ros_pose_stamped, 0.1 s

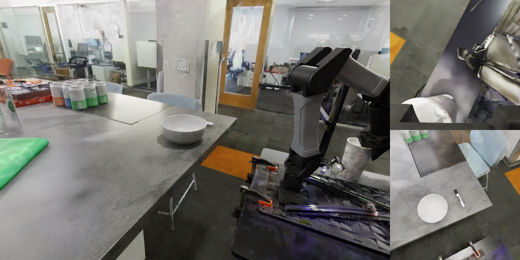R -236 -179 7, -42 -31 -85, -43 90 -12, 36. Camera 96 643 345, 36 -84 -40, -91 -41 5
pose: {position: {x: -0.2355, y: -0.1789, z: 0.0073}, orientation: {x: 0.198, y: -0.942, z: 0.113, w: 0.245}}
gripper: {position: 0.0357}

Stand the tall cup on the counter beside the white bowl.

pose: {position: {x: -0.2344, y: -0.1793, z: 0.0046}, orientation: {x: 0.199, y: -0.944, z: 0.111, w: 0.240}}
gripper: {position: 0.0355}
